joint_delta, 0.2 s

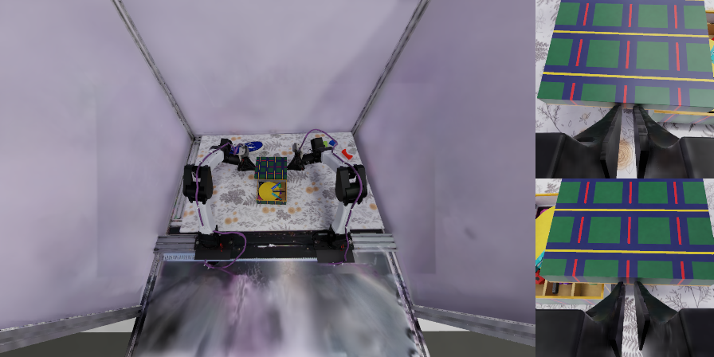R joints 9 112 81 -35 -69 -61, 384 -92 132, 0 94 -33, 100 -1 -5, 10. L joints -7 116 86 -45 71 71, 391 107 127, -3 -95 -32, -100 2 3, 10. Camera -169 10 958, 50 2 -86, 0 -100 -2

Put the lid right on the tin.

R518424413559508543501 L492447419527542503501
